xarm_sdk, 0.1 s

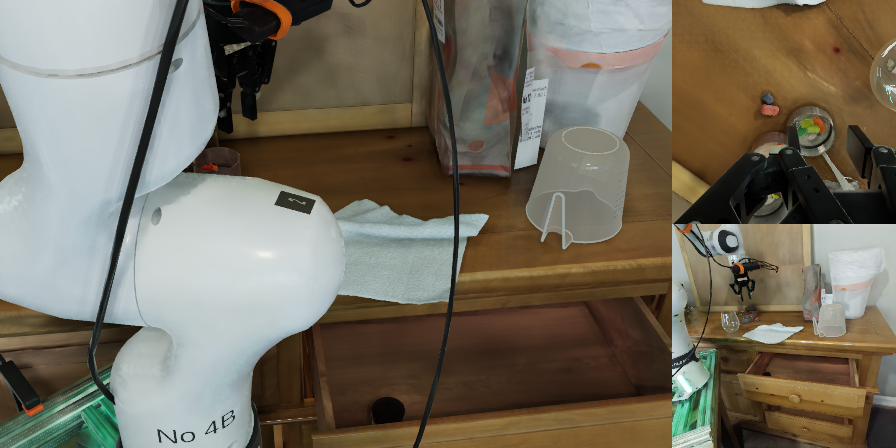R 295 336 153, 0 3 -100, -99 -17 0, 40. Camera -187 -390 604, 54 60 -58, 74 -67 0
arm.set_servo_cartesian([295.4, 335.8, 153.0, -179.7, 1.5, -80.2])
arm.set_gripper_position(389)

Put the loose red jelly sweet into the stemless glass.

arm.set_servo_cartesian([338.8, 359.9, 98.2, -180.1, 0.3, -75.0])
arm.set_gripper_position(392)
